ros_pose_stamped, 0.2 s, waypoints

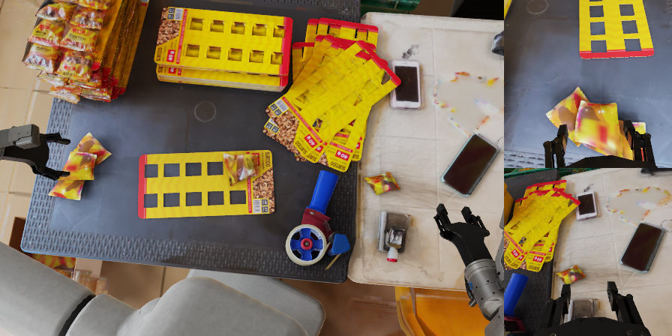R 449 -286 215, 73 37 -57, 34 -93 -16, 46. L 223 538 87, 36 -61 -71, -86 -51 0, 71. Camera 127 7 1142, 24 11 -96, 43 -90 0
right_pose: {position: {x: 0.4490, y: -0.2864, z: 0.2146}, orientation: {x: -0.878, y: -0.120, z: -0.438, w: 0.152}}
right_gripper: {position: 0.0465}
left_pose: {position: {x: 0.2226, y: 0.5378, z: 0.0872}, orientation: {x: 0.802, y: -0.461, z: 0.331, w: 0.188}}
left_gripper: {position: 0.0711}

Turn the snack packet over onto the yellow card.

right_pose: {position: {x: 0.4489, y: -0.2868, z: 0.2143}, orientation: {x: -0.878, y: -0.120, z: -0.439, w: 0.148}}
right_gripper: {position: 0.0456}
left_pose: {position: {x: 0.2261, y: 0.5252, z: 0.0810}, orientation: {x: 0.766, y: -0.514, z: 0.344, w: 0.175}}
left_gripper: {position: 0.0720}
